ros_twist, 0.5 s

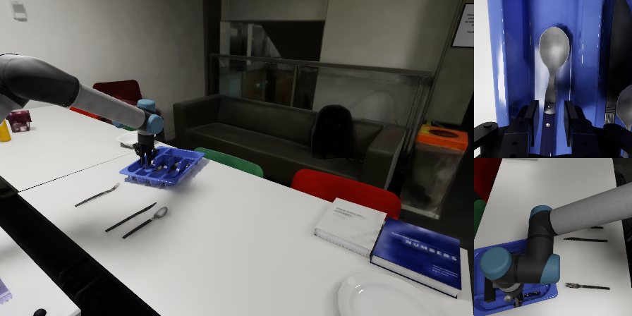R 742 198 42, -4 14 -99, 29 -94 -14, 22. Camera 10 -835 616, 75 51 -41, 57 -82 3

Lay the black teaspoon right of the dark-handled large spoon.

twist: {linear: {x: 0.000, y: 0.000, z: -0.001}, angular: {x: 0.00, y: 0.00, z: 0.00}}
gripper: {position: 0.015}
